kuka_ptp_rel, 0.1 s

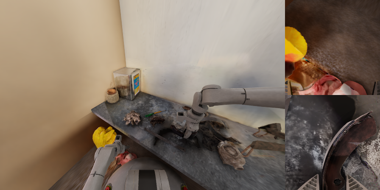R joints 48 -73 -117 -131 35 -69 39, 398 -295 28, 4 -2 -100, 96 -28 4, 36. L joints 66 -1 0 -102 1 55 -1, 435 217 -237, 50 -2 -87, -1 -100 2, 119. Base. Camera 43 24 604, 84 0 -54, 0 -100 0

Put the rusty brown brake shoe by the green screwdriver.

R: PTP_REL {A1 2.65, A2 -0.59, A3 -0.76, A4 -1.02, A5 -1.36, A6 -0.48, A7 3.06}
R: GRIP(0.0)
